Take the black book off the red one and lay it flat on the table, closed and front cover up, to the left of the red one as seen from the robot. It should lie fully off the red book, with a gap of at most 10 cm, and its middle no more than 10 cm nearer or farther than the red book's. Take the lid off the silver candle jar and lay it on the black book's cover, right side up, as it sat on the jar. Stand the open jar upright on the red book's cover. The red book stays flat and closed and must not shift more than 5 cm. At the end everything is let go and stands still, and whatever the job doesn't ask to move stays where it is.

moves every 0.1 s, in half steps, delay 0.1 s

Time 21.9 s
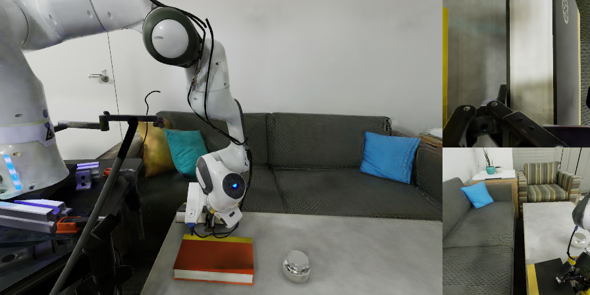C519 R483642457472572564507435576087e469484401

R504538469462500498500
R503528475470498498500
R505522476477498497500
R508518476483500497500
R512516475485500495500
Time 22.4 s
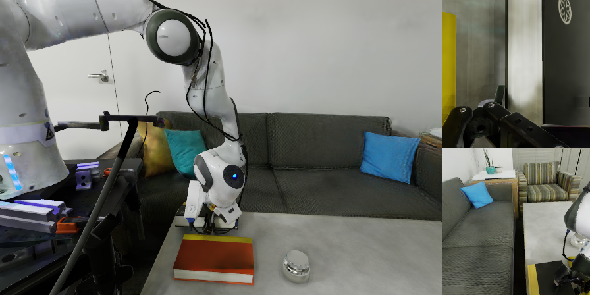C519 R482645457471579555508445583089e467484408

R512516475487500495500
R510514479487500495500
R507512485490500496500
R503512486490500496500
R498514486493500498500
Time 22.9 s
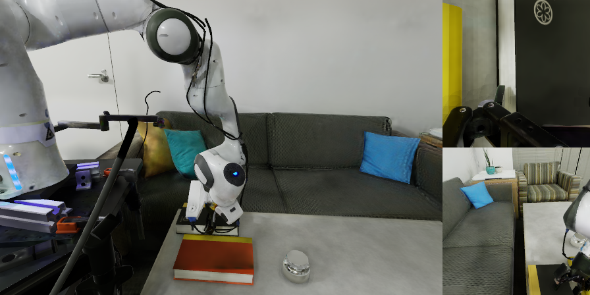C519 R484645455473581552508448585089e466483408

R493512487
R493510490
R495508491
R494506494
R496506498
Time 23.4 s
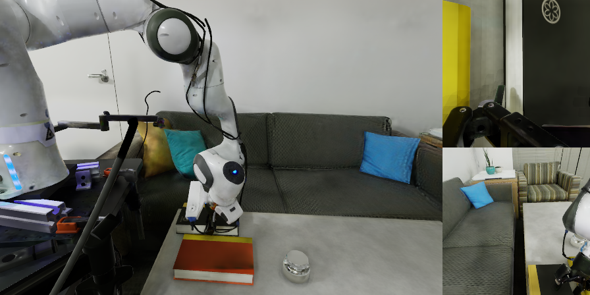C519 R484646453473583549507451587089e466484410

R499504501
hold
R503500503
R504500504
R504500504
R504500504
R504500504
R503500503
hold
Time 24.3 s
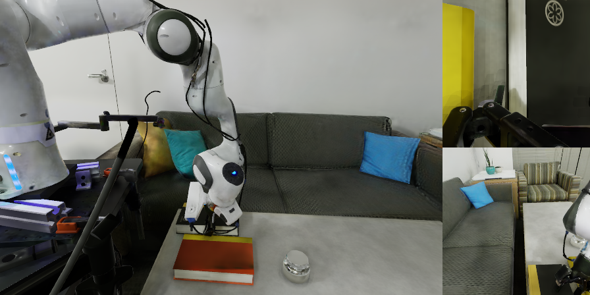C519 R484647453473582550508451587089e466484410

hold
hold
hold
hold
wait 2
R509478486
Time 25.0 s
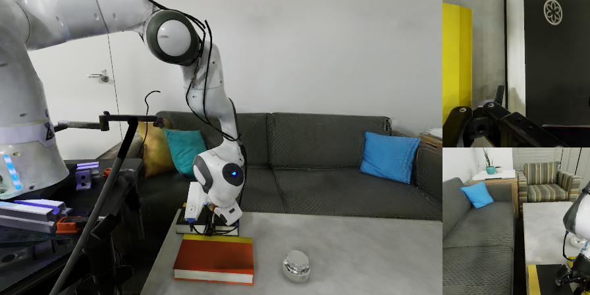C519 R484647453473582550508450586089e466484409

R516456474
R528434460
R534416449
R540410443
R542410443
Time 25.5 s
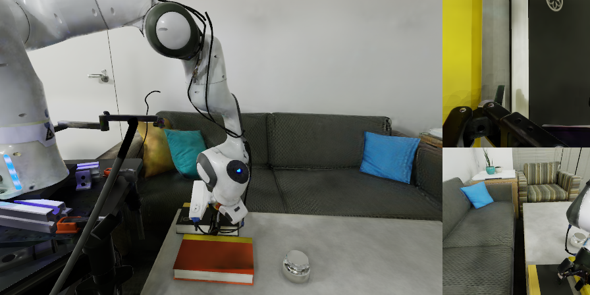C519 R491641448475583550506450586089e467480406

R545416443
R547422445498500507500
R548434446494502506500
R551442446489502503500
R557454446484504498500
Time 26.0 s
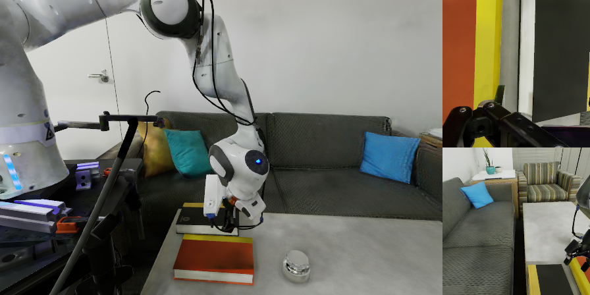C519 R502632439476584549505450587089e468472403

R561462448480506497500
R564472448478506494500
R569478448475506491500
R571484449473506489500
R573484449473506489500
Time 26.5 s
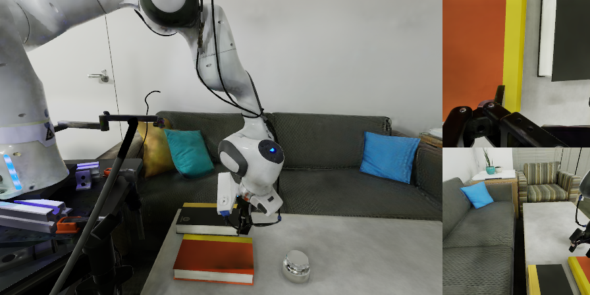C519 R516629427483590540504460592089e467469403

R575486448473508489500
R576490447473508489500
R579494447472508488500
R581498445472508488500
R582500447472506488500
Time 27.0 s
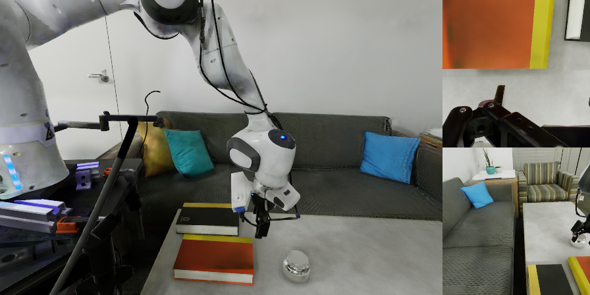C519 R529627418491595528504472596089e467470406

R582502447472506488500
R583502448473508487500
R582502450473508487500
R562502466480506491500
R557500470482506490500
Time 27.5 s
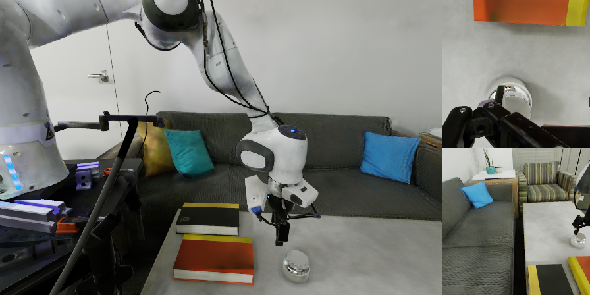C519 R543627406500599513505487599089e466476409

R554500473483506491500
R552498473483506491500
R544496480486504494500
R540496484487504493500
R534496487489504494500
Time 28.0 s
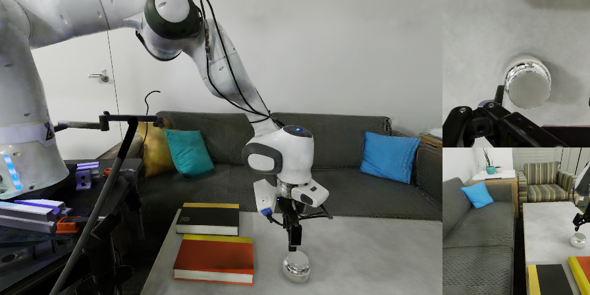C519 R550627401504600507506493600089e466480409

R531496489490504496500
R527496491490504496500
R527494491490504496500
R526494492490504496500
R526492492490504496500
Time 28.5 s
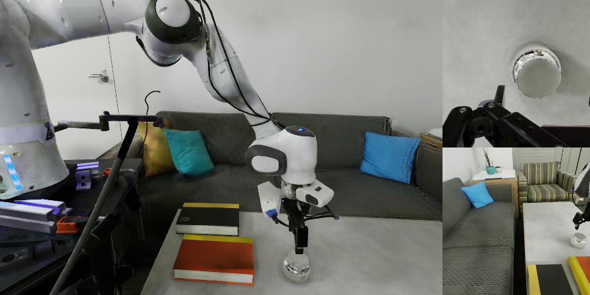C519 R554627399507600503506496600089e466483410

R521492496492504497500
R517492500494504497500
R513494502496504498500
R510492502
R510492502
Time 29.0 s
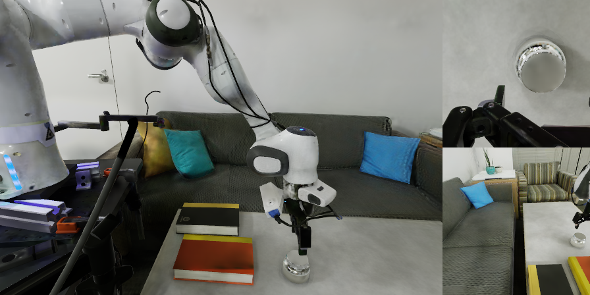C519 R556627398508600501506498600089e466484410

R508492503
R507492504
R504496504
hold
hold
